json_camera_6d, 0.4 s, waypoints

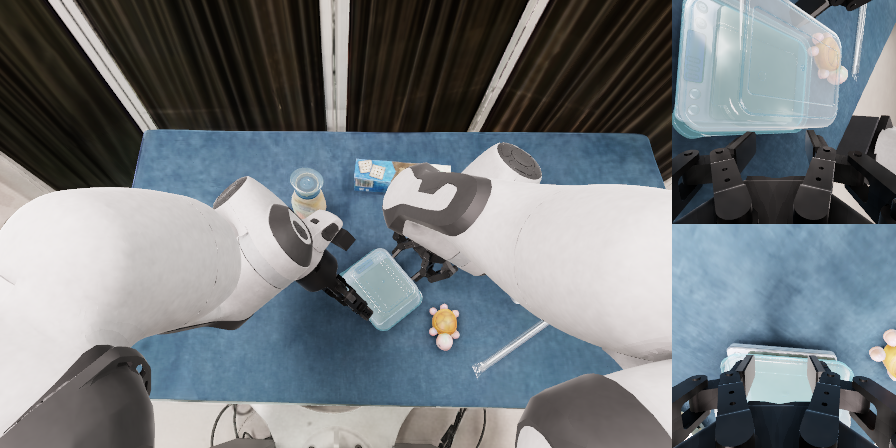R 140 76 830, -31 49 81, 61 76 -22, 47. L 38 152 798, 59 60 54, 50 25 -83, 47. Camera 851, -1 -39 -92
{"right": {"position": [0.140, 0.076, 0.830], "rotation": [0.726, -0.428, 0.538, 0.612, 0.759, -0.223], "gripper": 0.047}, "left": {"position": [0.038, 0.152, 0.798], "rotation": [0.633, -0.757, 0.158, 0.502, 0.247, -0.829], "gripper": 0.047}}

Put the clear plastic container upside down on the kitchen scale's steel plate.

{"right": {"position": [0.155, 0.065, 0.830], "rotation": [0.731, -0.415, 0.541, 0.602, 0.766, -0.225], "gripper": 0.047}, "left": {"position": [0.023, 0.153, 0.787], "rotation": [0.638, -0.758, 0.136, 0.496, 0.271, -0.825], "gripper": 0.047}}
